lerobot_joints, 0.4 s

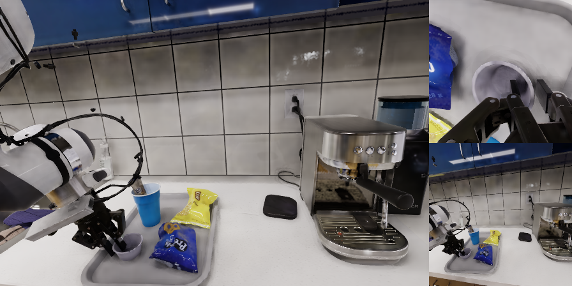R joints 32 16 -22 -153 -62 162 49, 384 35 31, 12 -35 -93, -31 87 -37, 26. Camera -3 -337 414, 94 22 -25, 21 -97 -7
{"j1.pos": 31.9, "j2.pos": 16.1, "j3.pos": -22.2, "j4.pos": -152.6, "j5.pos": -62.1, "j6.pos": 162.2, "j7.pos": 49.1, "grip.pos": 30}

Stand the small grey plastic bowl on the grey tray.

{"j1.pos": 32.4, "j2.pos": 15.8, "j3.pos": -22.5, "j4.pos": -152.6, "j5.pos": -62.6, "j6.pos": 162.0, "j7.pos": 49.8, "grip.pos": 30}
